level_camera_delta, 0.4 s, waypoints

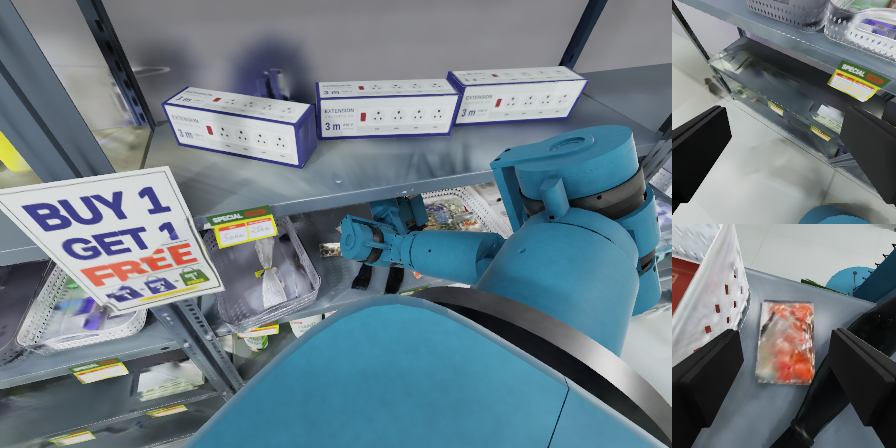R 226 726 586, 34 78 -52, -84 1 -55, 55. L -563 655 37, -59 62 52, 66 0 75, 72. Base. Head -49 46. Camera 772, 0 72 69, 100 0 0

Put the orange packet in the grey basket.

R501515497522484513501 L500500500500500500500 B500500500 E501500
